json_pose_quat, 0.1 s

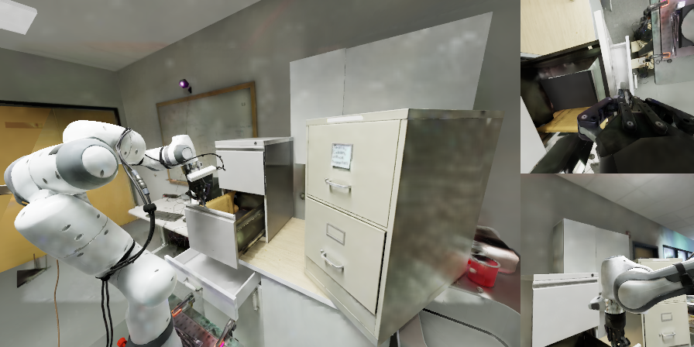R 394 190 389, 13 -12 -98, -97 20 -16, 10. Camera -176 -552 734, 81 54 -23, 54 -84 -5
{"arm": {"position": [0.394, 0.190, 0.389], "rotation": [0.015, -0.625, 0.775, -0.088], "gripper": 0.010}}

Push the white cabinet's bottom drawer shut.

{"arm": {"position": [0.370, 0.192, 0.343], "rotation": [0.059, -0.696, 0.710, -0.090], "gripper": 0.000}}
